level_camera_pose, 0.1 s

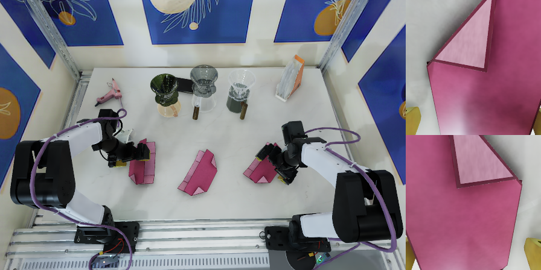R 241 825 356, -24 96 17, 72 29 -63, 90. L -256 822 383, 35 94 2, 93 -35 6, 91. Camera 851, -1 86 52, 100 1 0
R560706339476596517572529437090 L436706346535594502593465506091

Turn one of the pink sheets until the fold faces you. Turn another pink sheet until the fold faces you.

R561708338477596518574529439085 L435707345534594501594466506085
